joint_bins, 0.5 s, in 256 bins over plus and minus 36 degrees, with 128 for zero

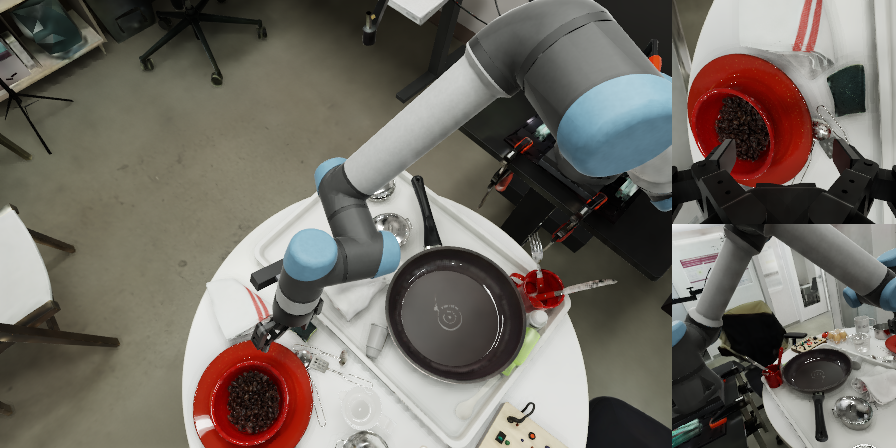R joints -205 -41 88 -155 -81 72, 763 -165 149, 35 1 -94, -93 10 -35, 85. Camera 795 44 1017, -28 -33 -90, -74 67 -1

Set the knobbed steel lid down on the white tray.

108 122 150 122 122 132 255
